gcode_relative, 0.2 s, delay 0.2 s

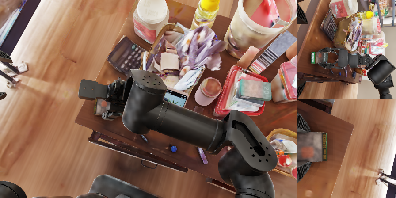R 339 192 24, -13 40 -91, 95 32 0, 49. L 291 418 205, 32 -88 -34, -94 -35 0, 94. Camera 195 -18 851, 26 10 -96, 36 -93 0

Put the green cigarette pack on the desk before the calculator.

T1 G91 G1 X-0.5 Y-0.3 Z-1.2 A0.0 B0.0 C0.0 S64.2
